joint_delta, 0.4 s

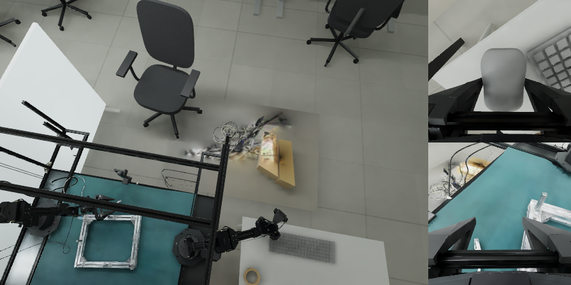R joints 18 12 50 -7 -44 -5, -155 -39 122, -37 87 -34, 89 43 14, 65. L joints -157 32 -7 0 66 -33, -178 910 65, 1 -1 -100, 56 83 -1, 59. Camera -107 601 1652, -34 -6 -94, -17 99 0

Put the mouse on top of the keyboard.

L428617269503604164460
